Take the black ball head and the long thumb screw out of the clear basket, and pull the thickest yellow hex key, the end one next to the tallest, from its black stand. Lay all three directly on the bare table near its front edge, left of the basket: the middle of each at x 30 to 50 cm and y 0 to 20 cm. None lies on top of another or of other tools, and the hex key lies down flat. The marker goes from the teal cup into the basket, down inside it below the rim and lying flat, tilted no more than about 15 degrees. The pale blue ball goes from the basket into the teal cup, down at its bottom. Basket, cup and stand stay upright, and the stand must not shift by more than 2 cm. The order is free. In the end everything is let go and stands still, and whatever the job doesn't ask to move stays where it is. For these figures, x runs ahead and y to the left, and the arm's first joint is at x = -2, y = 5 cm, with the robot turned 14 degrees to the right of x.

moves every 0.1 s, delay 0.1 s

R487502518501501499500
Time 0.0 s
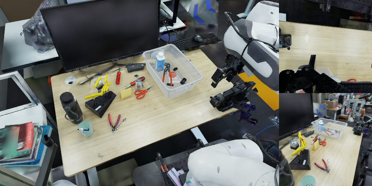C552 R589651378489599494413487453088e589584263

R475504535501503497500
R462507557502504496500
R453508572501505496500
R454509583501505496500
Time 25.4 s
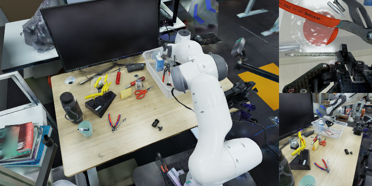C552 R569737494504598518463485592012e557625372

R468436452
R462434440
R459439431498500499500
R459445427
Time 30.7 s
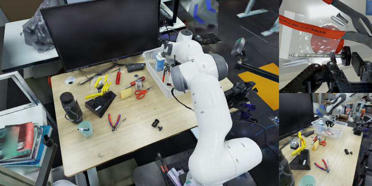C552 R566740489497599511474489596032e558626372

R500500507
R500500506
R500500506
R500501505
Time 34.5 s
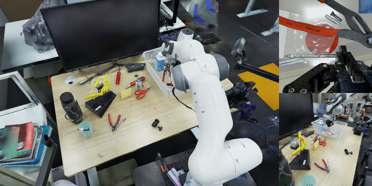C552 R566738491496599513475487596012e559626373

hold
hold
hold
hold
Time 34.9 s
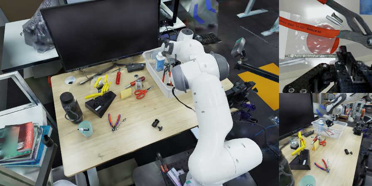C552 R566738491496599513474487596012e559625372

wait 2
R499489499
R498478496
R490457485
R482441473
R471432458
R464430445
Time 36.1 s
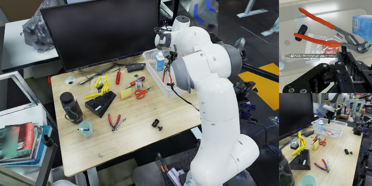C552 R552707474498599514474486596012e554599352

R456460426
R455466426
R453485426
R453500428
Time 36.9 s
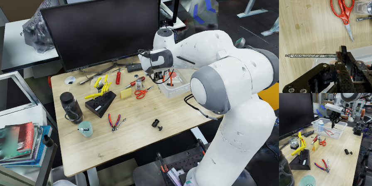C552 R524703430497599511474489596012e559580324

R471565466
R473570473
R477567482
R479563490
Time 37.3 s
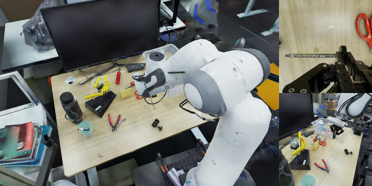C552 R516722414497599512473488595012e553582325

R485547501
R489534508
R493523513
R494517516
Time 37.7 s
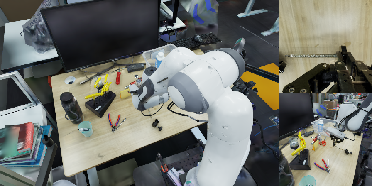C552 R513737409498599512474488596012e545587331

R494510518
R494507518
R494504518
R493503517
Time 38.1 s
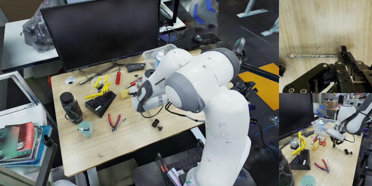C552 R513740409498599512474488596012e543589332

R493503517502500502522
R493503517502500502522
R495504515501500501522
R497504510500500500513
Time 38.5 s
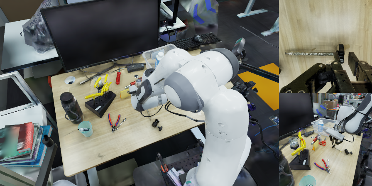C552 R512739411497599513474487596027e543589333

R499504506
R499502501
hold
R500498497
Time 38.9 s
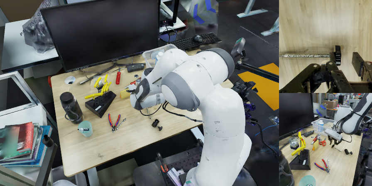C552 R511741414497599513474486596034e541591335

R501497497
R501497497
R501497497
R501497497
R501497497
R501497497
R501497497
R501497497
R501497498
R501498498
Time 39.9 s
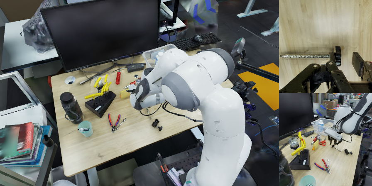C552 R511741413497599513474487596034e541591335

R502499498
R502500498
R502501499
hold
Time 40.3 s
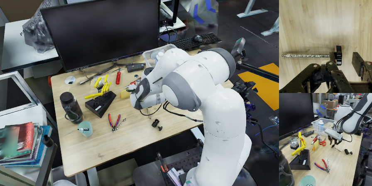C552 R511740413497599513475487596034e542591334

hold
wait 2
R500488499
R500476498
R499464495500495500500
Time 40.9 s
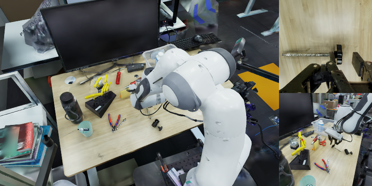C552 R512739413497599513475487596034e542590333

R497456491500491500500
R491450487499477499500
R486448485498464497500
R481449484497455497500
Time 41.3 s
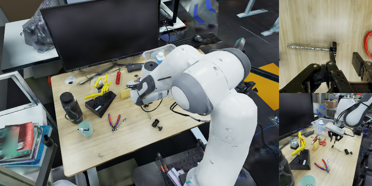C552 R509728411495599512462487592034e548585327

R477452485498451497500
R473459486499449497500
R471464489500448497500
R470470491500448498500
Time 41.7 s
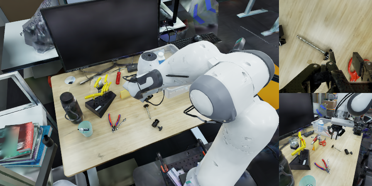C552 R502714404492600505422490562034e556580320

R469474493500449498500
R468478493501449499500
R465481492500449501500
R462485490500450502500
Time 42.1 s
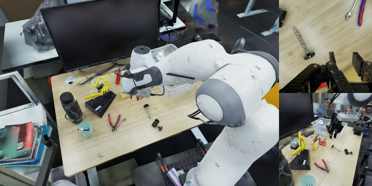C552 R493706399491600500401491512034e558578317

R460487489500450503500
R457491489500450504490
R455495488500450504490
R453500489501450505490
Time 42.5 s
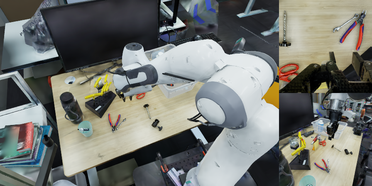C552 R481700392488599494413487453024e556579316

R451505489501450506500
R449510489501451506500
R448513489501451507500
R447516489501451507500
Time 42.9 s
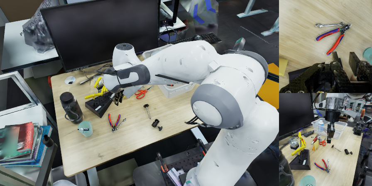C552 R471699386485598490445483418024e553580317

R446517488501451508500
R445519487501451509500
R444521487501451510500
R443523486502451511500
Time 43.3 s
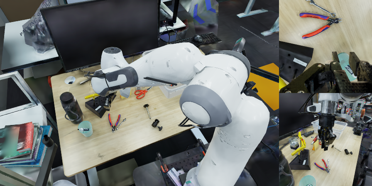C552 R457702379484597484496483402024e547583320

R442525486502452512500
R442526487502453512500
R443527488502454513500
R444528489501457514500
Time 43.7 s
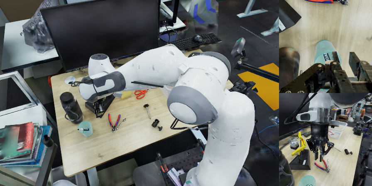C552 R443707372483596479548490413024e539587324

R446528490501459514500
R459522497500473510500
R472516504499486506500
R483510509499495503500
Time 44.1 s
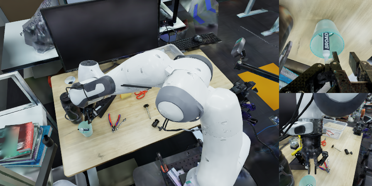C552 R432713366482595474578498438024e532593328

R489506510
R492505508
R492505507
R494506506
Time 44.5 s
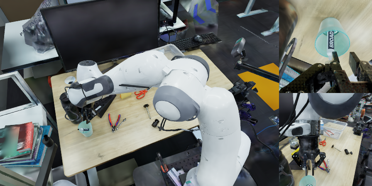C552 R430713367481594473580500440024e531595330

R495506504
R497505502
R499503500
hold
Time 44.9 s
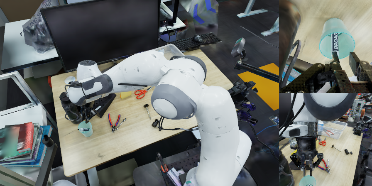C552 R428715368480594472580499440024e530597332

R502498500
R503497500
R503498500
R503498500
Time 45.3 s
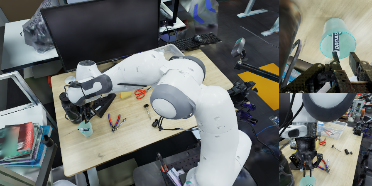C552 R427715368480594472580499440024e530597333

R503498500
R503498499
R503498499
R503498499
R503498499
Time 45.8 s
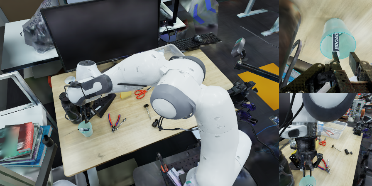C552 R428715369480594472580499441024e530597332

R503499499
R503500499
R503501499
R502501500
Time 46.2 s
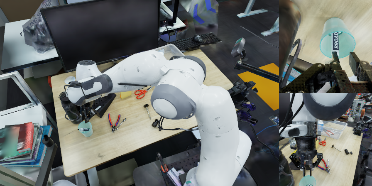C552 R428715368480594472580499441024e530597332

hold
hold
hold
hold
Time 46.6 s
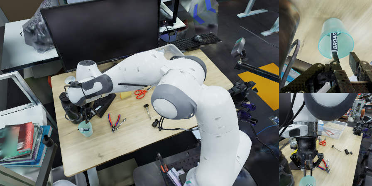C552 R428715368481594472580499440024e530597332

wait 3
R494508495501503502500
R490515490502506503500
R488524489503508503500
R488529487503508504500
R488527489501506503500
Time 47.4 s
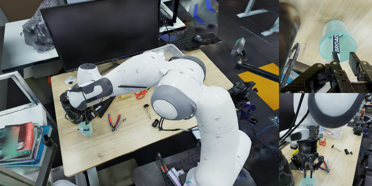C552 R428718367478595476577501436024e529597332

R488524492500504503500
R487521495499503503500
R486520496498502503500
R486520495498502503500
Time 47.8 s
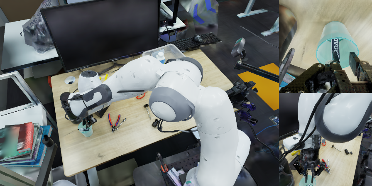C552 R427724365477595479575503434024e528598331

R485520494498502503500
R484520494498502503500
R483520494498502503500
R484516495498502503500
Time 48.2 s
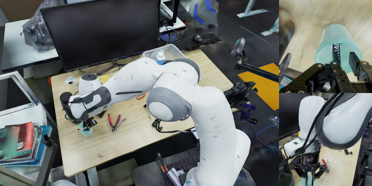C552 R427728365477595479575503434024e526599332

R484512496498502503500
R485508497498502503500
R485506498498502503500
R485505498498502503500
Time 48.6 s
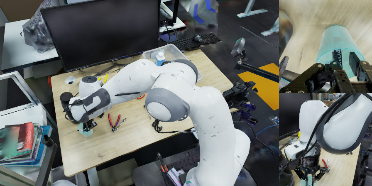C552 R427730364477595479575503434024e525601333

R485505498498502503500
R487506498498501502476
R490505499498500502476
R494504500499500501477
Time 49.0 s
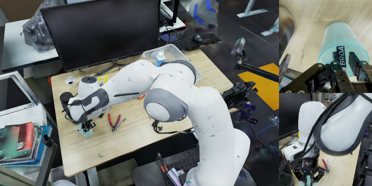C552 R424731363475594478574504433019e524602333

R498503500499499501484
R501503500500499500484
R502503499500499500484
R503503499
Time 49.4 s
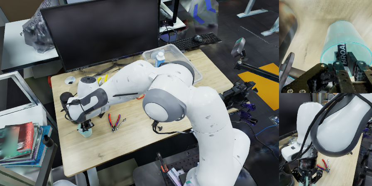C552 R422731364474594478573504432016e524603333

R503503499
R503503499
R503503499
R503503499
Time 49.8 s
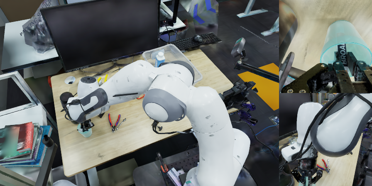C552 R422731364474594478574504433016e524603333

R503503499
R503502499
R503502499
R503502499
R503502499
R503502499
R503502499
R503502499
R503502499
R503502499
R503502499
R503502499
R501488497
R499473495
R497457492
R496440490
R502427495499504497490
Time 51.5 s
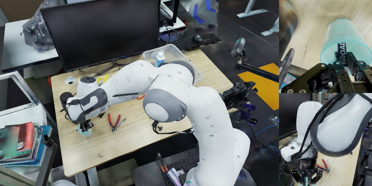C552 R421729362474594477574505433016e524602333

R510421500498507495490
R533426515496514490490
R553433530495520486490
R572445543494525484490
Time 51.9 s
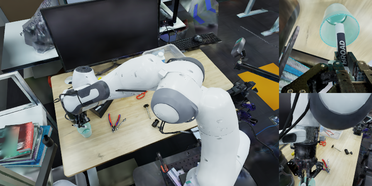C552 R423712362475594475569499428016e530595329

R582454549494527483490
R588462549495527482490
R590467547496526482490
R589470545497526481490
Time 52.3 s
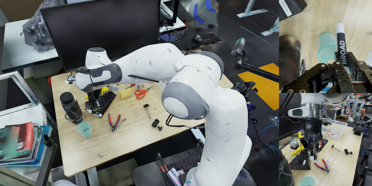C552 R443703378482594472548484414016e538590328

R589471543497526481490
R589472543497526481490
R589472544498526481490
R588473545498526481490
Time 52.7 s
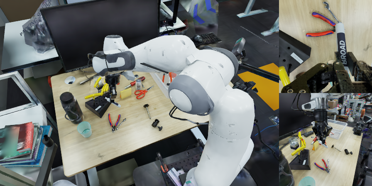C552 R467700392490595470521473406016e544587330

R587473545499526481490
R585475546499526481490
R585476548500526481490
R584480549500526480490
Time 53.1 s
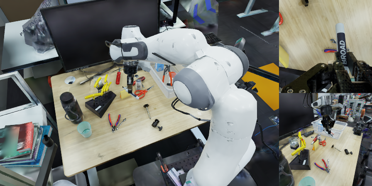C552 R491697406497595469493469405016e549587333

R583485550500527479490
R582493551500528478490
R581498553500528477490
R581505553501529476490
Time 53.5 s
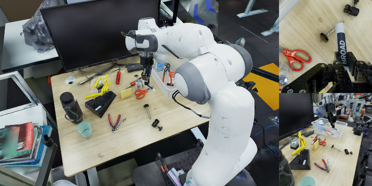C552 R518697422505594467460472413016e551590340

R580509553501529475490
R579516551502529475490
R577520550502529475490
R573528548503529474490
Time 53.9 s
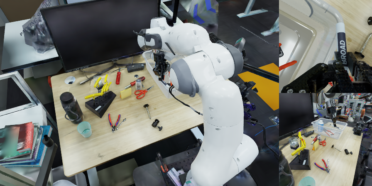C552 R537705434513593465436481426016e551597349

R571534546504530474490
R564542543505529473490
R560547541505528474490
R549545537506524476490
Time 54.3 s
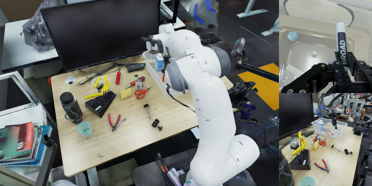C552 R558724446522590461413500450016e550614363

R541542534506520478490
R528527527506514484490
R518512521505509488490
R511500516504505492490
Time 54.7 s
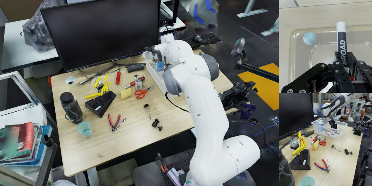C552 R566740451528587460408513463016e550627371

R508493513504504494490
R509488511503503495490
R509486510503504495490
R509486509503503495490
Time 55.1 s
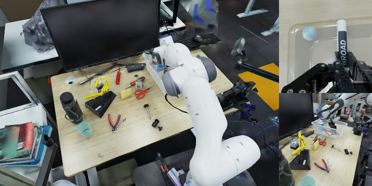C552 R566744452530587460408515464016e550632372

R509486509503503495490
R509486509503503495514
R509486509503503495514
R508486508503502496514
R507487506502501496506
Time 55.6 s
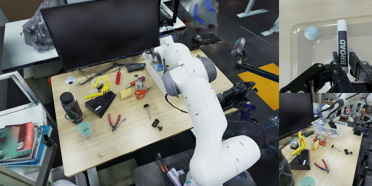C552 R567743454530587461407517466027e550632372

R504491502
R501494499
R499496496
R499497496
